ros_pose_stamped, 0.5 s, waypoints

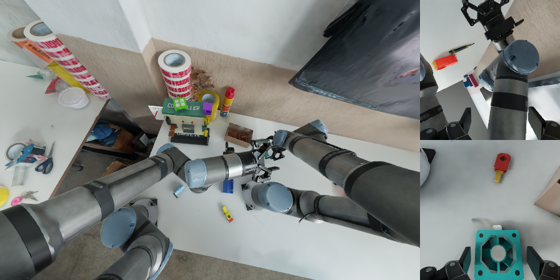R 232 -422 24, -8 49 -87, 99 16 0, 76. L 139 -280 343, 7 -98 -20, 88 -3 47, 77. Camera 69 6 762, 37 -13 -92, -15 -99 7
right_pose: {position: {x: 0.2321, y: -0.4221, z: 0.0242}, orientation: {x: -0.626, y: -0.736, z: -0.167, w: 0.196}}
right_gripper: {position: 0.0756}
left_pose: {position: {x: 0.1394, y: -0.2796, z: 0.3431}, orientation: {x: 0.649, y: 0.421, z: -0.303, w: 0.557}}
left_gripper: {position: 0.0774}

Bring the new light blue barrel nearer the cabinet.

right_pose: {position: {x: 0.2339, y: -0.4325, z: 0.0574}, orientation: {x: -0.626, y: -0.736, z: -0.167, w: 0.197}}
right_gripper: {position: 0.0762}
left_pose: {position: {x: 0.1394, y: -0.2796, z: 0.3431}, orientation: {x: 0.649, y: 0.421, z: -0.303, w: 0.556}}
left_gripper: {position: 0.0782}
